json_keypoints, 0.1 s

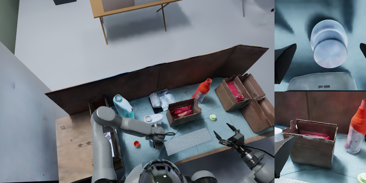R 301 -436 328, 88 40 -25, 42 -91 1, 98. L 323 -55 28, 14 1 -99, -8 100 0, 92. Camera 57 55 1307, 47 0 -88, -5 -100 -2
{"right": {"points": [194.9, -484.4, 358.3, 275.9, -382.4, 327.8, 325.3, -489.9, 328.9]}, "left": {"points": [306.5, -56.3, 146.6, 318.4, 0.5, 27.6, 327.3, -111.3, 28.0]}}

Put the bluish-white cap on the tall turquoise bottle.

{"left": {"points": [309.5, -54.8, 135.0, 321.1, 1.9, 15.9, 330.7, -109.6, 16.3]}}
